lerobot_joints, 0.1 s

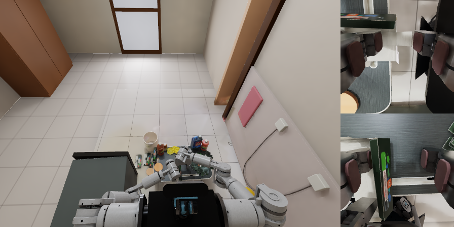R joints 147 -102 3 47 58 -77 -118, 482 -103 16, 0 -4 -100, -2 -100 4, 101. L joints -101 -110 155 -77 -7 91 20, 353 -45 42, 0 -19 -98, -100 -1 0, 66. Camera -86 66 1549, 65 -3 -76, -3 -100 2
{"right_j1.pos": 146.5, "right_j2.pos": -102.2, "right_j3.pos": 2.6, "right_j4.pos": 46.9, "right_j5.pos": 58.0, "right_j6.pos": -76.8, "right_j7.pos": -118.1, "right_grip.pos": 100, "left_j1.pos": -101.2, "left_j2.pos": -110.4, "left_j3.pos": 155.2, "left_j4.pos": -77.4, "left_j5.pos": -6.5, "left_j6.pos": 90.8, "left_j7.pos": 20.3, "left_grip.pos": 65}

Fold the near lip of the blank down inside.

{"right_j1.pos": 146.5, "right_j2.pos": -102.2, "right_j3.pos": 2.6, "right_j4.pos": 46.9, "right_j5.pos": 58.0, "right_j6.pos": -76.8, "right_j7.pos": -118.1, "right_grip.pos": 100, "left_j1.pos": -101.1, "left_j2.pos": -110.3, "left_j3.pos": 155.3, "left_j4.pos": -77.3, "left_j5.pos": -6.3, "left_j6.pos": 90.4, "left_j7.pos": 20.4, "left_grip.pos": 65}
